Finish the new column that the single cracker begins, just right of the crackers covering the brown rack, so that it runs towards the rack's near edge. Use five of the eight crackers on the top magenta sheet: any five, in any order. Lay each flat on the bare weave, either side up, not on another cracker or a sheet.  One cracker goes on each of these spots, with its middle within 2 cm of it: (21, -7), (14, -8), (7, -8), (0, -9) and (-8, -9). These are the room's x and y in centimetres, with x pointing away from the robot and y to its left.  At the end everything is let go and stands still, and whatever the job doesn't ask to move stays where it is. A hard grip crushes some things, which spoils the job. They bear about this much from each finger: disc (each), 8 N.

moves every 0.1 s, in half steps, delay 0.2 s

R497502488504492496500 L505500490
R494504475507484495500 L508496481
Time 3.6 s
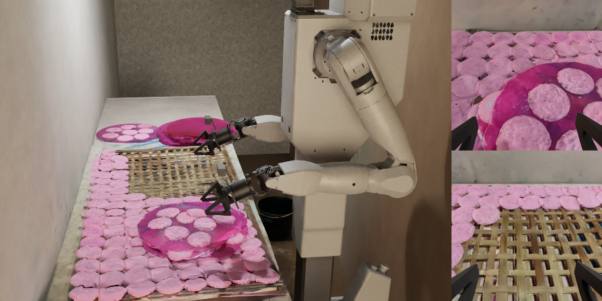C520 R466682762408538491489498599089e624669775 L480683635409539488487500599089e637669661

R490504459513474493500 L518494464
R486504454517470492500 L523494454
R485506452517468492500 L528492444
R482504456517470492500 L530490441e526486462
R487502473511482495500 L522490458e521488470
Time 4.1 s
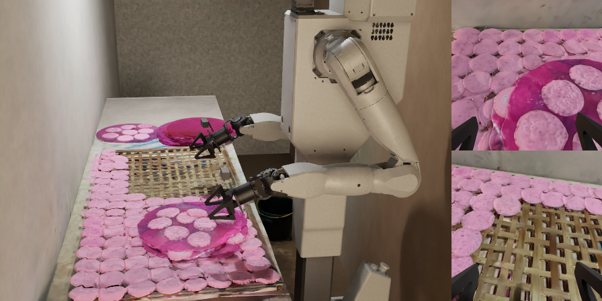C520 R464683751415547475467491594089e617671785 L484683626409540487486500599089e640667658

R485502468511480495500 L522492458
R488506457513476493500 L527490450
R492508463511478493500 L521490456
R482500474513480495500 L524494456
R483504464515476493500 L525494452
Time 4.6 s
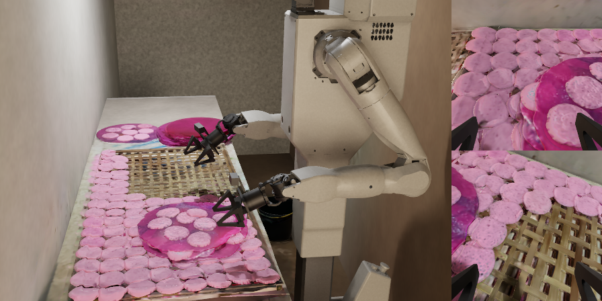C520 R462685740425555462447485583089e604671797 L491682611409540486485501599089e644665651

R487506465511480495500 L523492454
R481500470510482497500 L525498454
R481506466513478493500 L527496452
R489508465509478493500 L523496452
R479498472510480497500 L525498454
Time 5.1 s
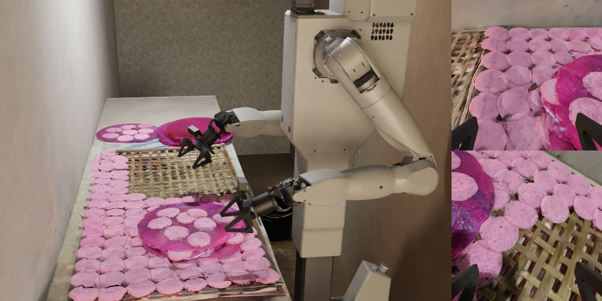C520 R460688730438564455430481569089e589671806 L497680600409539487486499599089e648662646

R480506464515476495500 L525494454
R489508465511480493500 L521492456e502498498
R477498470510480497500 L518498464e500500502
R476506461515474495500 L517498472
R482514444517466490500 L515496469
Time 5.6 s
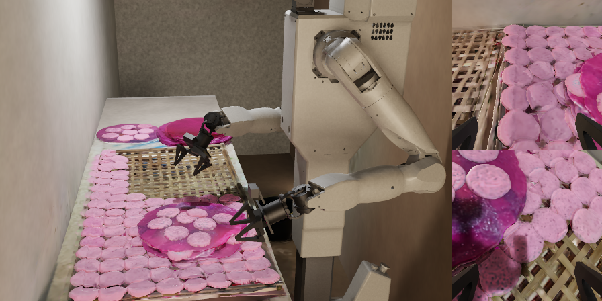C520 R457688722450571451418479553089e570668812 L503680588409540487487501599089e651660642

R471506447519466492500 L513496473
R467506444519464492500e379472488 L505496492
R466510440521462490500e374470477 Le492508515
R469514431521458490500e371466465 L500496502e490510519
R469514425521456490500e368462457
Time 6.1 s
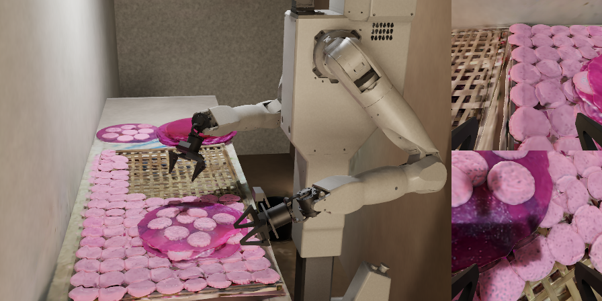C520 R455693711470581450406482528089e549663812 L505679584409540488487500599089e651659642

R468516422521454488500e367460444 L498498504
R468516418523452488500e366458432 L498498504
R466518416523450488500e369456421
R466520416523450488500e374454409
R466522418523452488500e385456402 Le490508515
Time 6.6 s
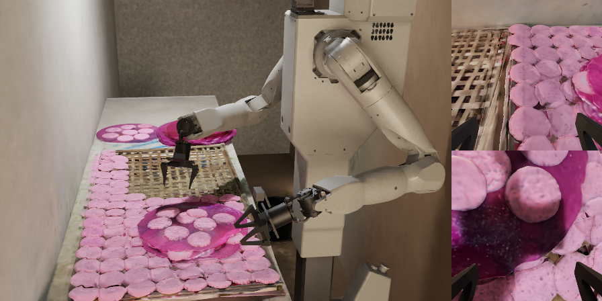C520 R453697701488588455401488502089e531657806 L505679583409539487486500599089e650660644

R470520423521456490500e399460401 Le490510517
R474512435517466492500e422466414
R479506446511472493500e443474428
R486502460506480497500
R491504471506484497500
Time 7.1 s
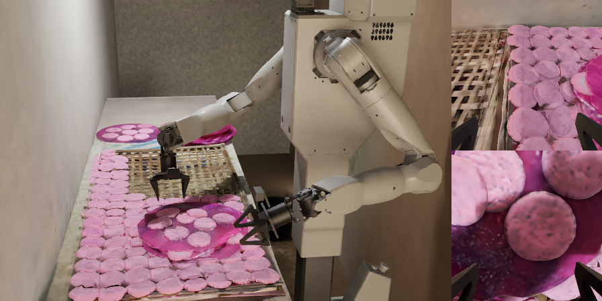C520 R448703688509595469404499471089e512650791 L505679584409539487486499599089e649661646

R498512482506486497500
R498508482504490498500 Le493506511
R500504480502490496500 Le491508513
R502506476502488496500
R498506476504488496500
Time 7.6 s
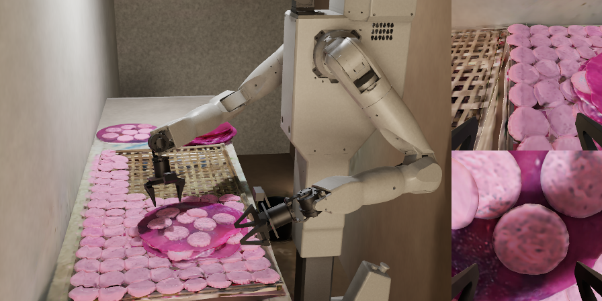C520 R447706684516596476409505459089e505646782 L505679583409539487486500599089e649662646

R502504480504490498500
R502500482
R503498488
R505500492
R505500492
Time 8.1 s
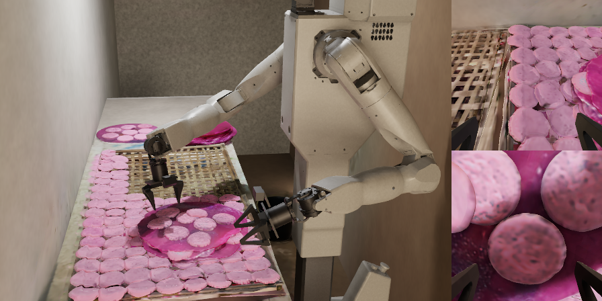C520 R446706681518596480411507454089e503645777 L505679583409539488486500599089e648662647

R505502492
R503502494
R503500494
hold
hold
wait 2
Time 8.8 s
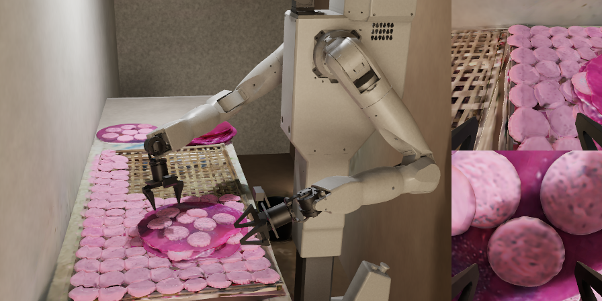C520 R446706681518596479412507454089e503645777 L505679583409539488486500599089e648662647

R502506500
R502512498
R504514498
R508516497
R506516497
R502516498
R500514500
R500514500
